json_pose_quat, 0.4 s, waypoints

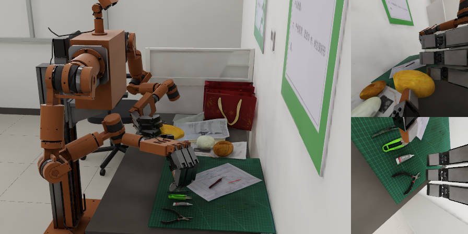R 383 -377 105, 0 -1 -100, -14 99 -1, 54, tips -134 -49 134, -154 -111 132, -132 -141 130, -108 -166 117. L 258 112 114, 94 -30 -17, -21 -90 38, 38, tips -131 60 130, -145 116 124, -106 130 125, -83 155 114. Camera 517 -1776 866, -10 93 -34, 99 10 0
{"right": {"position": [0.383, -0.377, 0.105], "rotation": [0.001, -0.072, 0.997, -0.007], "gripper": 0.054, "thumb": [-0.134, -0.049, 0.134], "index": [-0.154, -0.111, 0.132], "middle": [-0.132, -0.141, 0.130], "ring": [-0.108, -0.166, 0.117]}, "left": {"position": [0.258, 0.112, 0.114], "rotation": [0.223, 0.763, 0.037, 0.605], "gripper": 0.038, "thumb": [-0.131, 0.060, 0.130], "index": [-0.145, 0.116, 0.124], "middle": [-0.106, 0.130, 0.125], "ring": [-0.083, 0.155, 0.114]}}

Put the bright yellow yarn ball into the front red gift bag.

{"right": {"gripper": 0.053, "thumb": [-0.134, -0.049, 0.135], "index": [-0.153, -0.111, 0.132], "middle": [-0.132, -0.140, 0.130], "ring": [-0.107, -0.165, 0.117]}, "left": {"position": [0.395, 0.146, 0.164], "rotation": [0.153, 0.778, 0.260, 0.551], "gripper": 0.037, "middle": [-0.107, 0.130, 0.125]}}
